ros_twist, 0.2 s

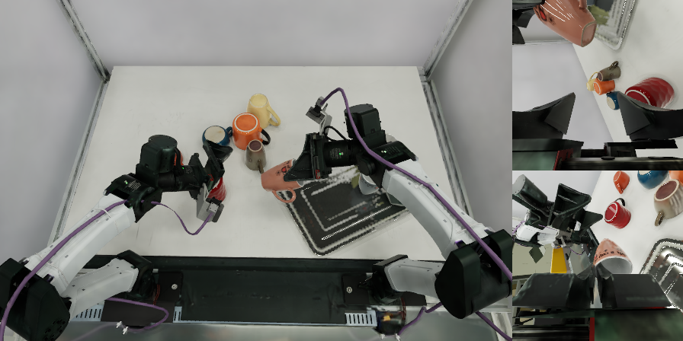R 211 -62 226, 11 92 -38, 49 -39 -78, 6. L 255 99 186, 33 -81 -49, -34 39 -86, 91. Camera -182 -6 940, 49 3 -87, 2 -100 -2

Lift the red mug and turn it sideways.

right_twist: {linear: {x: -0.019, y: -0.122, z: -0.069}, angular: {x: -0.63, y: -0.13, z: -0.01}}
right_gripper: {position: 0.000}
left_twist: {linear: {x: 0.025, y: 0.001, z: -0.063}, angular: {x: 0.70, y: 0.12, z: 0.11}}
left_gripper: {position: 0.091}
